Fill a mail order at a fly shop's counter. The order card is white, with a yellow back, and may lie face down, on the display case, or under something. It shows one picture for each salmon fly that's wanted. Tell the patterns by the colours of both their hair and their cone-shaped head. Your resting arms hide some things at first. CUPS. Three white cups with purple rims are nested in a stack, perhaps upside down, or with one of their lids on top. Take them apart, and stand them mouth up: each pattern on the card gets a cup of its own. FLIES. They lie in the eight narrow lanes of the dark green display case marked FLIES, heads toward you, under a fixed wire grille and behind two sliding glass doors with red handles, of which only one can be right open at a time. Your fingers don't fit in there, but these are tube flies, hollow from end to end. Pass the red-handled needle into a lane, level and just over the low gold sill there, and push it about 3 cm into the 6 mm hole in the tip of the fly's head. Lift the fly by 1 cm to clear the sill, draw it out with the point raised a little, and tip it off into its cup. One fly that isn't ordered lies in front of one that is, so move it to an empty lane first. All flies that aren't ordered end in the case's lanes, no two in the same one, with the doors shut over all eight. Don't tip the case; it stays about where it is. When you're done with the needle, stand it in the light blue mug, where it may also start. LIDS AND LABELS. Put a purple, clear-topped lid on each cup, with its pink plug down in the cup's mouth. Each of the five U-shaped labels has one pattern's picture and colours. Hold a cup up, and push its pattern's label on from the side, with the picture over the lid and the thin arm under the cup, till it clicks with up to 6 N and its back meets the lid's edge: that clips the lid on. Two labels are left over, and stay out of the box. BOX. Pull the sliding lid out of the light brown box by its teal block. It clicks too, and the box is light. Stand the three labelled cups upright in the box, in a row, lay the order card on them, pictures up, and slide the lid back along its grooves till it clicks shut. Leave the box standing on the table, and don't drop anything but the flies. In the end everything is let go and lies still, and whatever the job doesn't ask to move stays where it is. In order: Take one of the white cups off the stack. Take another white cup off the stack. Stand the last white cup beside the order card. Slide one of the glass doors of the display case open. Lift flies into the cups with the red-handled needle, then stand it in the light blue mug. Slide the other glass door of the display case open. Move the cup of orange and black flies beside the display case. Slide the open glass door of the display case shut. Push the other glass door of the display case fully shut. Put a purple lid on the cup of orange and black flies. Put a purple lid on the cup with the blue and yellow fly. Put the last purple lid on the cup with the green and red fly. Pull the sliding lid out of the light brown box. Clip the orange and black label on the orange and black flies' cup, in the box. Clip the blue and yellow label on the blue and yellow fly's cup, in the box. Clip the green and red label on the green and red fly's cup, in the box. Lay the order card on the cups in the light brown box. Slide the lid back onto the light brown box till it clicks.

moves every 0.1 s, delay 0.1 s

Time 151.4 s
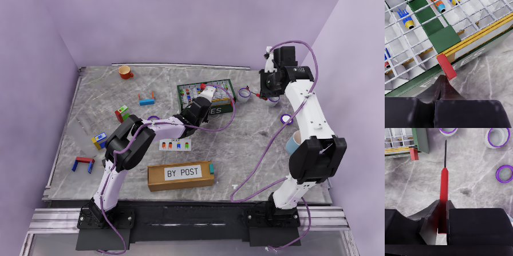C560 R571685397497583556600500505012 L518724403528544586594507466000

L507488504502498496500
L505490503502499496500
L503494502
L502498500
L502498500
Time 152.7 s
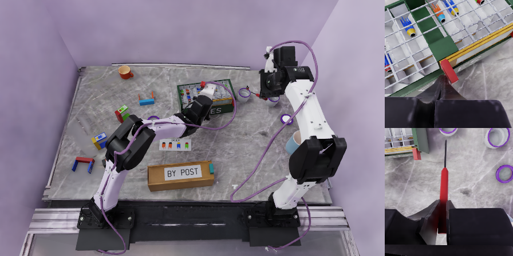C560 R571685397497583556600500505012 L520721404527541587595504469000

hold
R493491520510502501490 L498499496
R486482540521505502490 L494499492
R479469556532508505490 L494492485
R472458564539509507490 L494485478
R466445561544510511490 L490474473497498499500
R461432555547511514490 L485465471495496496500
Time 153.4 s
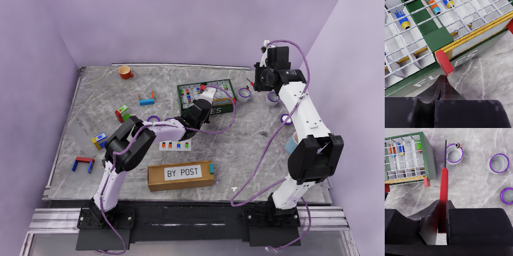C560 R564681411497566575600505499011 L521720399530539587594502466000

R453425540549510518490 L467472473487490487500
R446417526550509521490 L449487476478485480500
R443415506549507525490 L436502476469481472500
R443414493547506527490 L430509477464479466500
R449419476543505531490 L430510474461478462500
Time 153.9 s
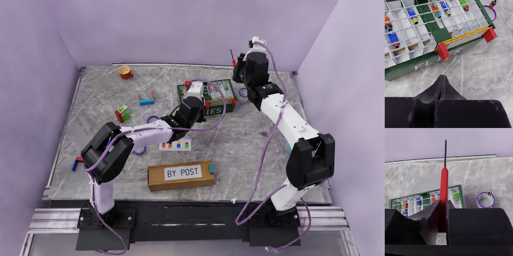C560 R542669419492527596597525501011 L511708392533543584593468480000

R454422465540503534490 L435508469461479460500
R460436454534502533490 L440506466460479458500
R464448448529501532490 L441507465460480457500
R468472450520500523490 L443508464459480457500
R472494454513499515490 L445509463459481457500
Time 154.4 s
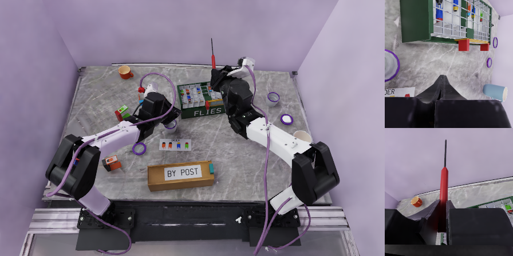C560 R521660402486494599585550516011 L488704385539553575562425521000

R479514463505499504490 L451508464461483459500
R483529469500500495490 L456507464463485461500
R486536471497499489490 L463508467466488465500
R486543471496498484490 L468508468469489469500
R488551469495497480490 L474509471472492474500
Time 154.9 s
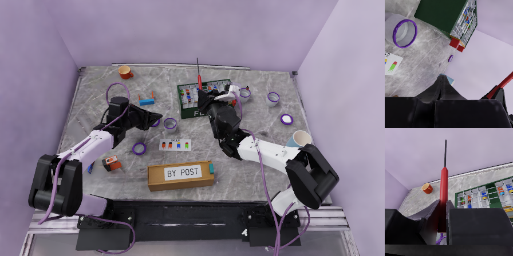C560 R512675389480498598587546519012 L471700379551554567516418555000

R489556467494497478490 L479510473475493478500
R493558465495496476490 L487511478480496486500
R496558464495496475490 L492513481484498492500
R501557462496495474490 L496514484487499496500
R504554461497495474490 L495515486489499498500
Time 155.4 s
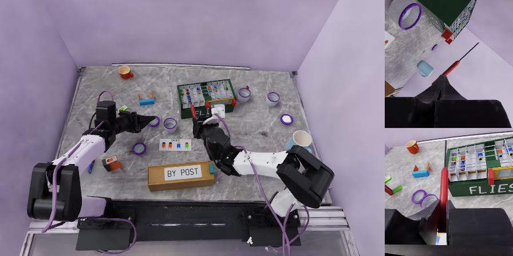C560 R507697375473514595594525523012 L467699376558552563499424565000

R504544473498497477490 L494516487489499499500
R503533487499499482490 L493516487490499500500
R502519504500503488490 L494515488490499501500
R502511512501504492490 L496512490492499501500
R501501511502504495490 L498510493494500501500
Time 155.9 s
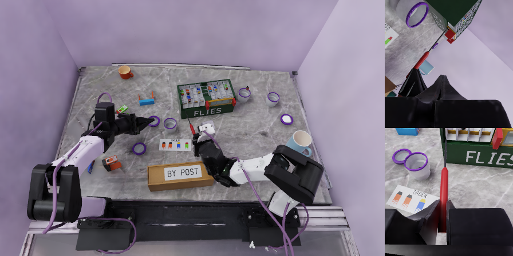C560 R508716366473527592596503527012 L465701374558555560497428569000

R499493511503503498490 L499507496496500501500
R497486509504503500490 L499505498
R497486509504503501490 L500503499
R498486509504503501490
R498487509504503500490
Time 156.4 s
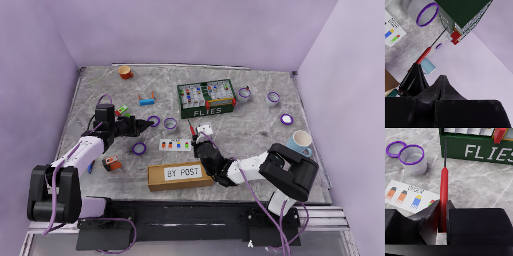C560 R507717367474528592596501527012 L465702372558558558497431572000

R498488508503503500490
R500493505
R502498502
R503502500
R502503499
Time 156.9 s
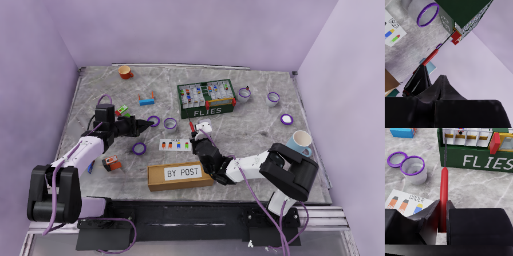C560 R507714369476525594597501525012 L465702372558558557497431572000

R501503499
R501503499
R501503499
R501503499
R500502499
R500502499
hold
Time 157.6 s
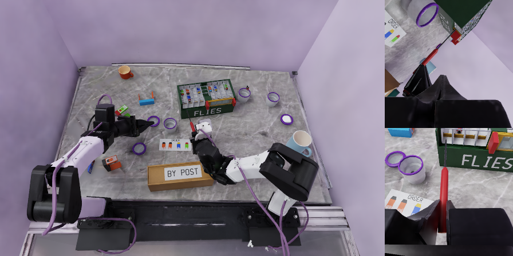C560 R507714369477525594597500524012 L465702373558558558497430572000

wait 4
R499501500
hold
R499501501
hold
R499500502
R498499501
R497499501
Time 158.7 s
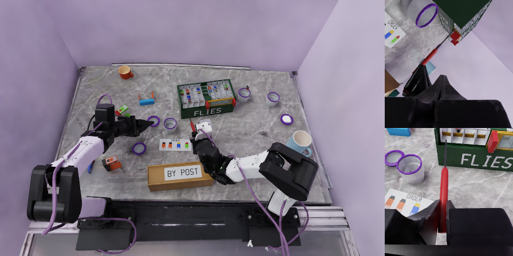C560 R507715369477525594597499524012 L465702373557558558497430572000

R497499501
R497499502
R497499502
R497498502
R496497502
R496496503
